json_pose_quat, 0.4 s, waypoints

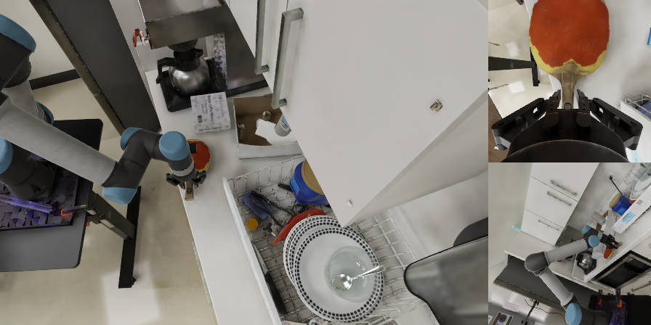R 571 -65 49, 0 0 -100, 100 2 0, 33. Camera 730 -513 1076, 4 45 -89, 100 -7 0
{"arm": {"position": [0.571, -0.065, 0.049], "rotation": [0.002, -0.700, -0.714, -0.002], "gripper": 0.033}}

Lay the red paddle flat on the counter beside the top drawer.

{"arm": {"position": [0.588, -0.061, 0.041], "rotation": [0.003, -0.700, -0.714, -0.002], "gripper": 0.000}}
